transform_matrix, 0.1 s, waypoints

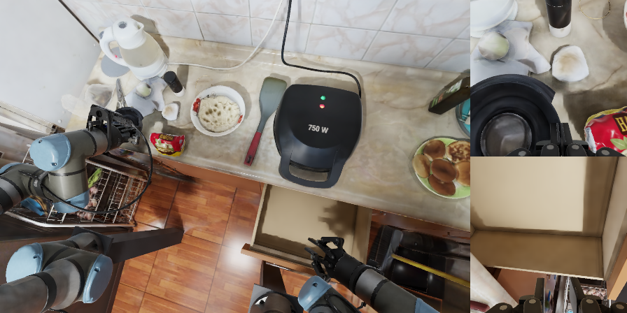R 244 -409 34, 23 63 -74, -97 13 -19, 27. L 466 239 130, 54 0 -84, -13 -99 -9, 5. Camera 294 -250 814, 22 18 -96, 25 -96 -13
right matrix: 0.026 -0.972 0.232 0.244 -0.769 0.129 0.626 -0.409 -0.638 -0.195 -0.745 0.034; gripper: 0.027
left matrix: 0.833 -0.134 0.537 0.466 -0.161 -0.987 0.005 0.239 0.530 -0.090 -0.843 0.130; gripper: 0.005

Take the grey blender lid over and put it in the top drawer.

right matrix: -0.008 -0.978 0.208 0.262 -0.775 0.138 0.617 -0.382 -0.632 -0.156 -0.759 0.055
left matrix: 0.819 -0.213 0.532 0.454 -0.228 -0.973 -0.038 0.222 0.526 -0.090 -0.846 0.152; gripper: 0.000
